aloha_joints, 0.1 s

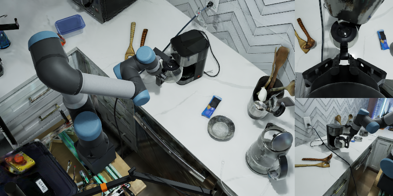R joints -201 -97 138 -149 -81 -24, 448 11 141, 35 3 -94, 8 -100 0, 25. Camera -310 -706 1645, 36 38 -85, 73 -69 0
[-3.510, -1.702, 2.412, -2.607, -1.418, -0.419, 0.29]

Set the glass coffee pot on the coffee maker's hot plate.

[-3.503, -1.620, 2.344, -2.623, -1.422, -0.412, 0.00]
